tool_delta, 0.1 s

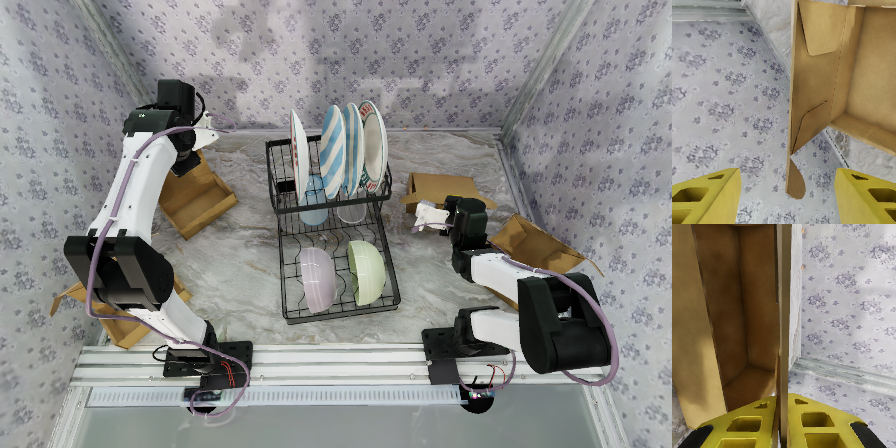R 300 741 499, 9 40 91, 3 -92 39, 2. L -382 588 528, -49 75 44, 55 66 -52, 45. Camera 852, -1 86 50, 100 1 0

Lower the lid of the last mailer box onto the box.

R500497496500499500498 L500500500500500500499
